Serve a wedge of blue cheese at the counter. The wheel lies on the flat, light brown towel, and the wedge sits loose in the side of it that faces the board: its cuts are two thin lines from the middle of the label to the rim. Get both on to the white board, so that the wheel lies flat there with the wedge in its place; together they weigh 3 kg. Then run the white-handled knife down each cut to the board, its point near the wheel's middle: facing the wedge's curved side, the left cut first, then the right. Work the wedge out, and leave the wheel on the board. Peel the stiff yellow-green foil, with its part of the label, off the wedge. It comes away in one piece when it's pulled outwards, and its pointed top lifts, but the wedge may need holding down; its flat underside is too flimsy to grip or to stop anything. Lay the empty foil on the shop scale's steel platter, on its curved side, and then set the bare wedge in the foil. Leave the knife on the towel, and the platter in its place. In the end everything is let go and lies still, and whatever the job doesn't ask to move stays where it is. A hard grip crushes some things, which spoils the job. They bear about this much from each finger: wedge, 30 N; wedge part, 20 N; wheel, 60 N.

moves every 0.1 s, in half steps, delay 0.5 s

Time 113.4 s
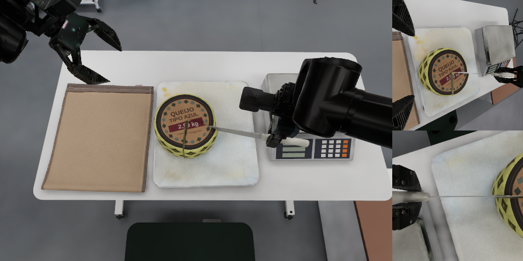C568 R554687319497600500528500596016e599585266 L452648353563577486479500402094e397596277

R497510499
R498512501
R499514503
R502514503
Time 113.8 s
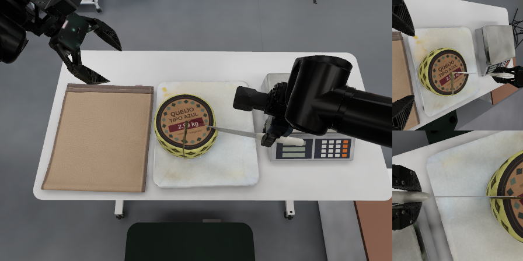C568 R551688319497600501528500596016e597586268 L452648353563577486479500402094e397596277

R503510501
R503504501
hold
hold
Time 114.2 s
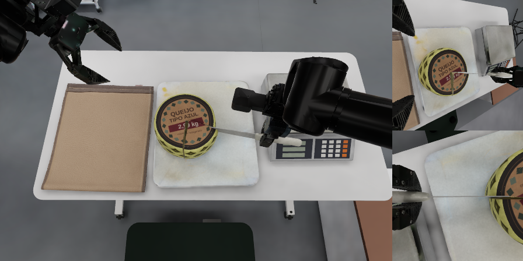C568 R550690320497600501527500596016e597587269 L452648353563577486479500402094e397596277

hold
hold
R499508498
R498518497500502500490
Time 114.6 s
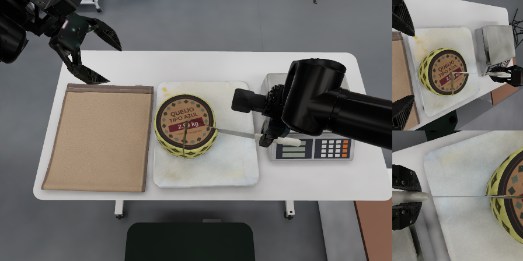C568 R551691320497600501527500596016e596588269 L452648353563577486479500402094e397596277

R498534497
R501542497
R502530499
R502526499
R500528500
R502530499
R502518499
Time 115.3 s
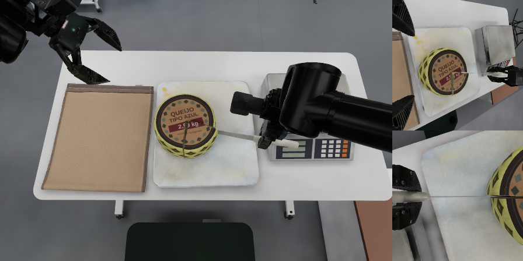C568 R550696320497600501528500596016e596590269 L452648353563577486479500402094e397596277

R502514499
R500514500
R502516499
R502516499
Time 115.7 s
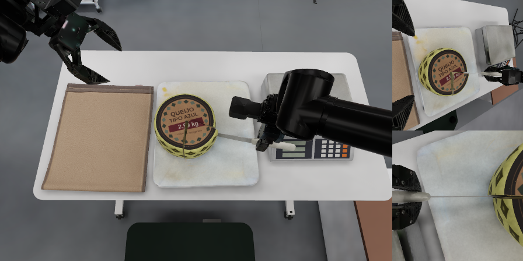C568 R550701320497600501528500596016e595593270 L452648353563577486479500402094e397596277

R502518499
R500516500
R500510500
hold
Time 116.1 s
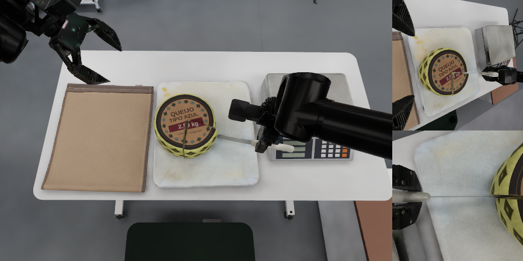C568 R550704320497600500528500596016e594595270 L452648353563577486479500402094e397596277

hold
hold
R501502502498502497490
R501502502499502494490
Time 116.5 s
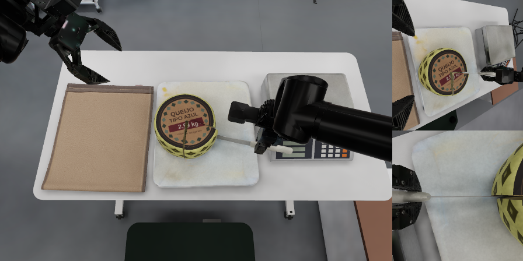C568 R550707320497600500528500596016e594597270 L452648353563577486479500402094e397596277

R501502502498502492490
R500502500498502492490
hold
hold
hold
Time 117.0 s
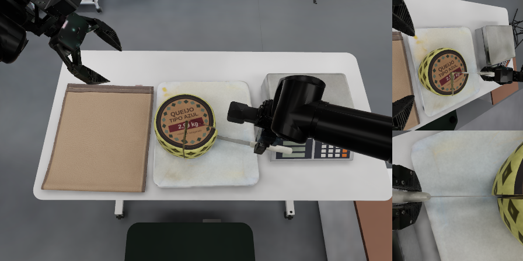C568 R550708320499600500528500596016e593597271 L452648353563577486479500402094e397596277

hold
R504472500
R509446500501500502490
R505424502
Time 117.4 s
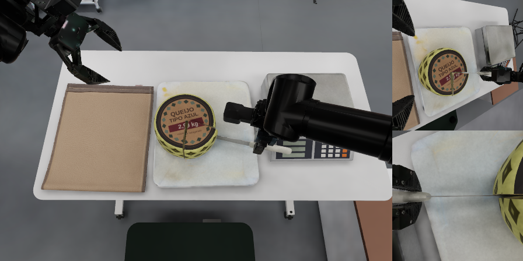C568 R550708320503600499529500596016e590597273 L452648353563577486479500402094e397596277

R502416503
R496412505
R497412504
R496422497501502502490
R492428490500506500490
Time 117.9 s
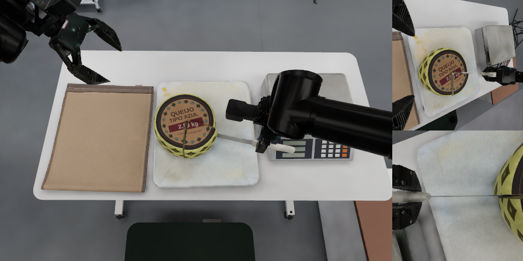C568 R551702319502600499529501596016e592593272 L452648353563577486479500402094e397596277

R479456466500518500490
R466482448503528501490
R469498453499520503490
R466500452497522504490e492506507
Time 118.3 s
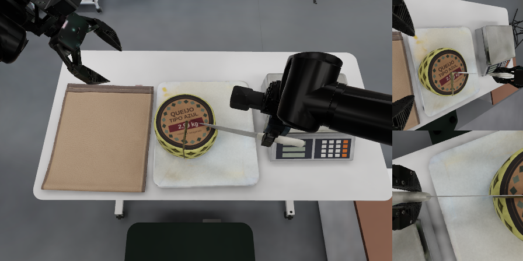C568 R551685319502600499530500596016e595585270 L452648353563577486479500402094e397596277

R469496449500530500490
R474494457500526500490
R465492453500532500490e494450501
R460496449499536498490e493438499
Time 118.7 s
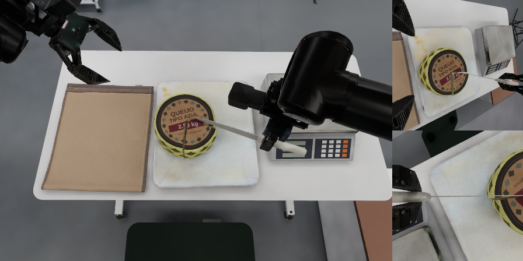C568 R548678312503600499543499590016e595586270 L452648353563577486479500402094e397596277

R484498468500522496490
R477502467500520496490
R455500456499530498490
R467502461497520499490
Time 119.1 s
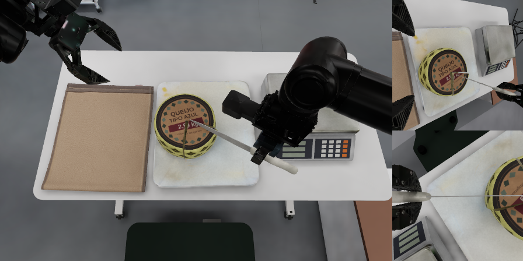C568 R541678302501600498557501582016e594586270 L452648353563577486479500402094e397596277

R467502466499520498490
R450500459500530500490
R461500462498520501490
R462500469500520500490
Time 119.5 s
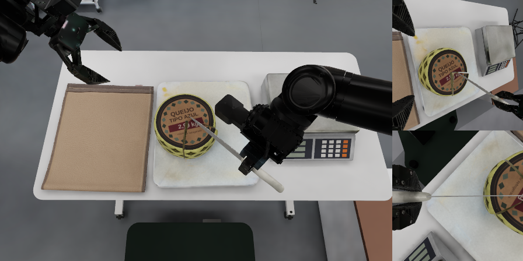C568 R534677295501600498573500568016e594579270 L452648353563577486479500402094e397596277

R444500469500530500490
R454502471497520499490
R455502473497520499490
R440500471500528500490
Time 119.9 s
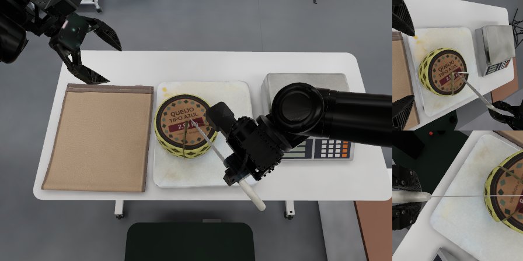C568 R525677287501600497584501554016e592577271 L452648353563577486479500402094e397596277

R452500472498518501490e484528513
R451500477498520501490e481538515
R434500480498532501490
R445500480498520501490
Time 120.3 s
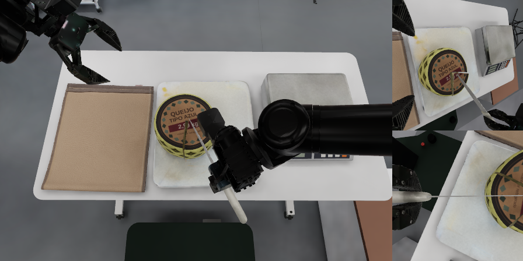C568 R516678283501600497593500537016e590578273 L452648353563577486479500402094e397596277

R447500486498520501490e470536517
R441500492498528501490e464548518
R444502486497520504490
R455504489499516503490
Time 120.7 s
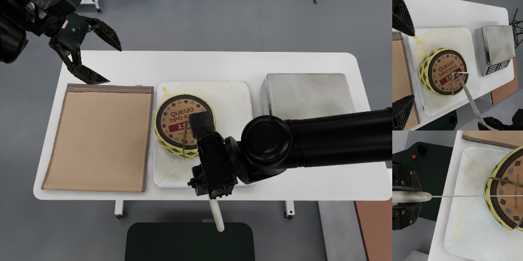C568 R506678279501600497598499519016e585583276 L452648353563577486479500402094e397596277

R461504492498518501490
R463502491498514501490e472546507
R469502494500512500490e479550503
R476504490497508502490
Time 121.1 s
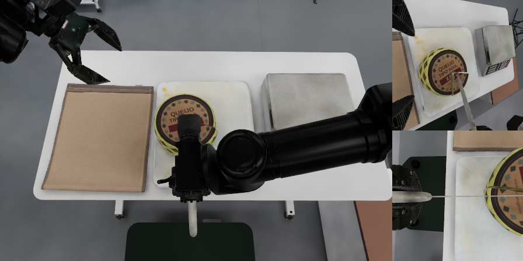C568 R495678277500600496600500501016e578589280 L452648353563577486479500402094e397596277

R490508494
R497514499
R496516497
R496516497e498522497
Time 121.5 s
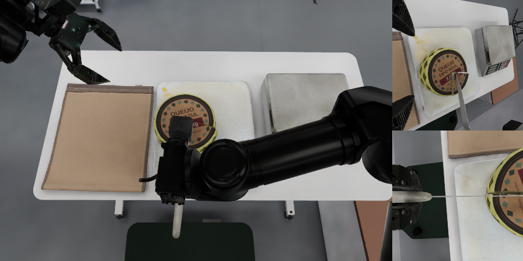C568 R488678277500600496599500490016e572594282 L452648353563577486479500402094e397596277

R496516500e498524497
R495516496
R496508497
R498504497
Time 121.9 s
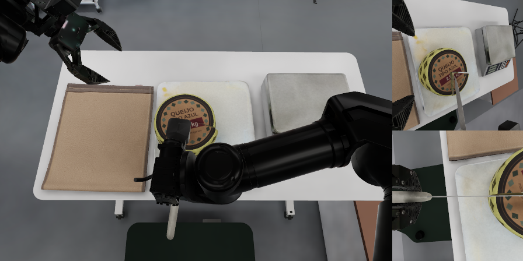C568 R486680276499600495599500487016e571599282 L452648353563577486479500402094e397596277

hold
hold
hold
R500512500
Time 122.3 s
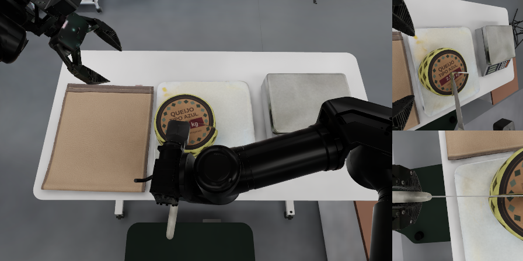C568 R485683276499600495599500487016e570602281 L452648353563577486479500402094e397596277

R502524499
R503530498
R502530499
R501536497
R501538497497498499490
R501534497
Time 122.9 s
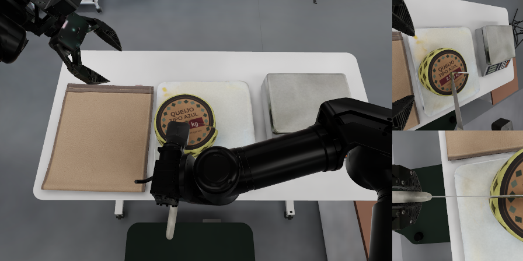C568 R485685276499600495599500487016e570602281 L452648353563577486479500402094e397596277

R500528500e501524493
R499522498e502522495
R499518494
R500514500
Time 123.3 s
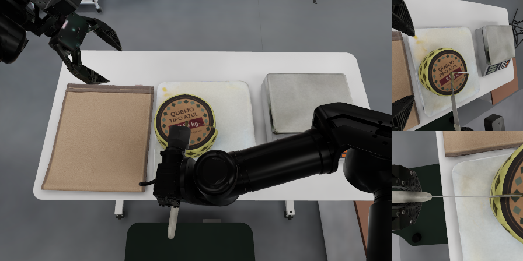C568 R486691276499600495599500488016e570605281 L452648353563577486479500402094e397596277

R499516498
R499516498
R499514498
R499508498
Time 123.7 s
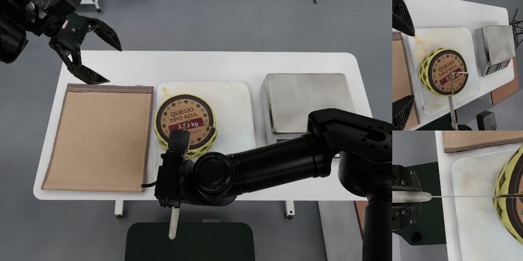C568 R486696276499600494599500488016e569609280 L452648353563577486479500402094e397596277

hold
hold
hold
R508502493498512501490
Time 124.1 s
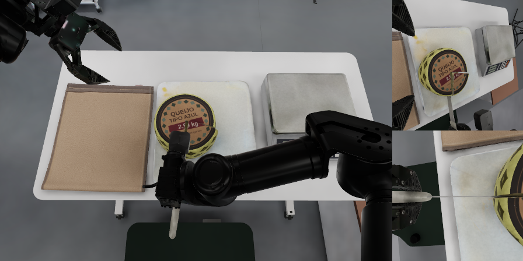C568 R486699276499600494599500488016e569610280 L452648353563577486479500402094e397596277

R516506487498526501490
R531508482498524501490
R543508478497516499490
R550508479499510498490
R551506481
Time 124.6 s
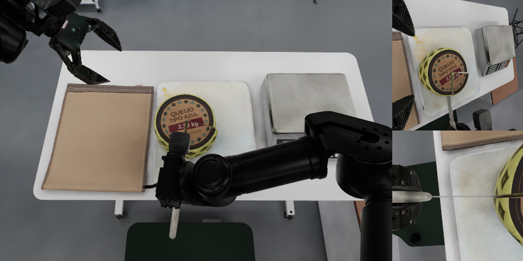C568 R486700276499600494599500487016e569611279 L452648353563577486479500402094e397596277

R549506482
R544504485
R536504487
R523502492
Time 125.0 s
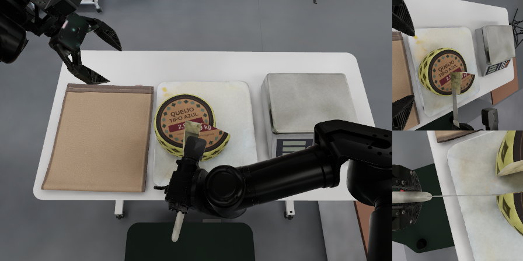C568 R491701273497600494596501473016e575613277 L452648353563577486479500402094e397596277

R519502494
R520502495
R522502495
R520502495
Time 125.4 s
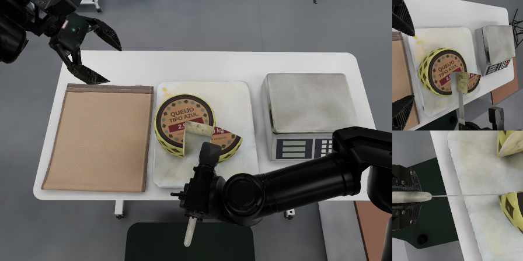C568 R499702270497600494596501472016e583612273 L452648353563577486479500402094e397596277

R519502494e512486498
R519502494e511484499
R520500495
R515500498
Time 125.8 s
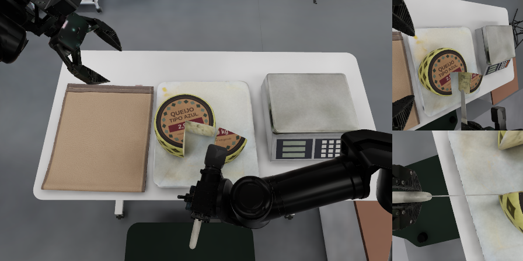C568 R503702269497600494596501472016e586611272 L452648353563577486479500402094e397596277

R508500498
R504502500
R504502500
R503500498
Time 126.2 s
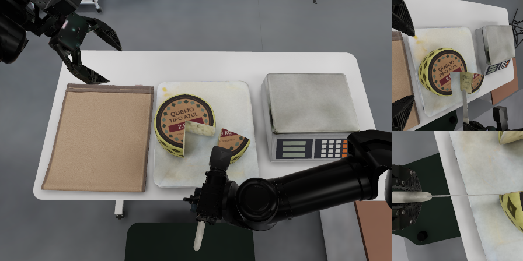C568 R505703268497600494596501473016e588610271 L452648353563577486479500402094e397596277

R503500498
R504500500
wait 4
R482486505
R463470512
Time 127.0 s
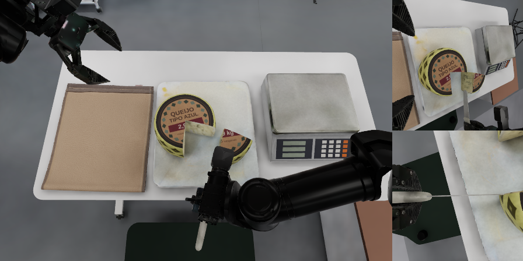C568 R506703268497600494596501472016e589609271 L452648353563577486479500402094e397596277

R464430513
R478396510
R482386512506498503490
R481390515509498504490
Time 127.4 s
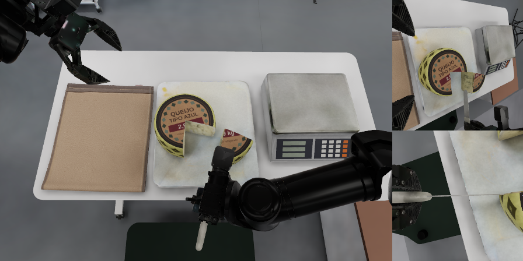C568 R506702268498600494596500472016e589609271 L452648353563577486479500402094e397596277

R458432528510498510490
R438470541511498515490e476506511
R440488536507498512490e475516512
R439496534505498513490
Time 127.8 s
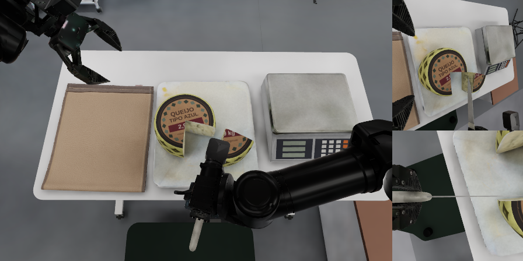C568 R503688268500600492596498471016e586605274 L452648353563577486479500402094e397596277

R433502540508498514490
R429504542509498516490
R452502525506498510490
R455502525505498509490
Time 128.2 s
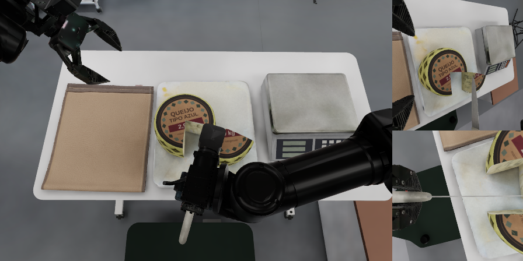C568 R496676274494600498596505472016e584601276 L452648353563577486479500402094e397596277

R440502536507496512490
R430502543509498516490e468528504
R454500528506498510490e479528500
R453502522503498510490
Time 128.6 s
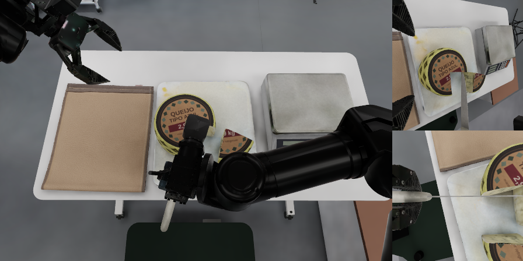C568 R484677281486599502595514473016e578603278 L452648353563577486479500402094e397596277

R438502532505498513490
R428502540509498516490
R453500526506498510490
R455500525505498509490e477524499
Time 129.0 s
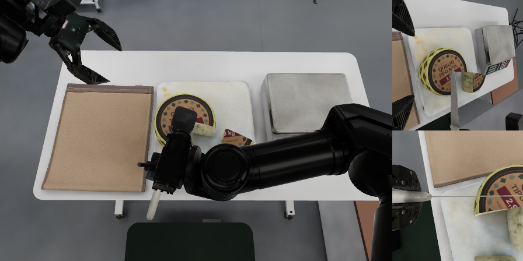C568 R474678288479598506594522474016e573606279 L452648353563577486479500402094e397596277

R440502536507498512490e469530497
R428504536506498515490
R451500523504498511490
R453502526506498510490
